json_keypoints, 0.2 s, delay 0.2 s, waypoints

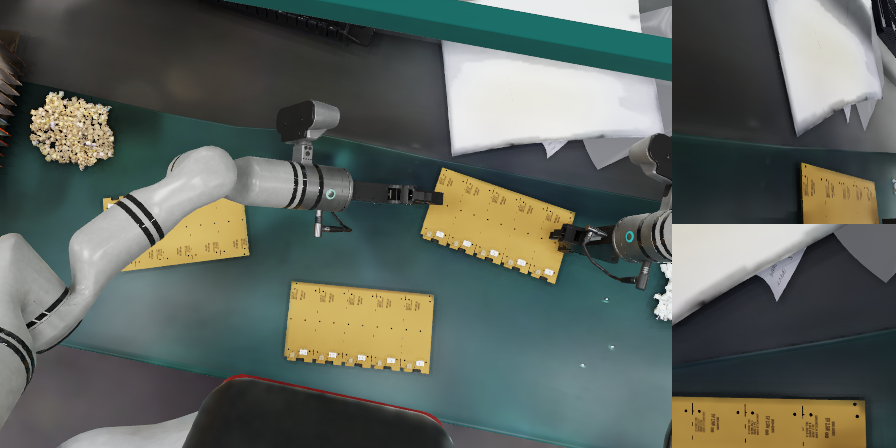R 330 -307 20, 3 22 -98, -14 -96 -22, 0. L 354 -94 47, 20 -83 -52, -8 -54 83, 36. Camera 161 -8 849, 16 3 -99, 19 -98 0
{"right": {"points": [326.5, -333.4, 137.0, 331.7, -297.6, 22.2, 328.8, -316.9, 17.8]}, "left": {"points": [330.6, 5.3, 109.7, 351.9, -109.4, 70.2, 356.4, -79.1, 23.8]}}

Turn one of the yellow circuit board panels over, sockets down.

{"right": {"points": [326.1, -332.6, 129.9, 330.9, -296.6, 15.1, 328.2, -315.9, 10.7]}, "left": {"points": [330.2, 2.9, 106.5, 351.7, -111.7, 66.8, 355.9, -81.7, 20.8]}}
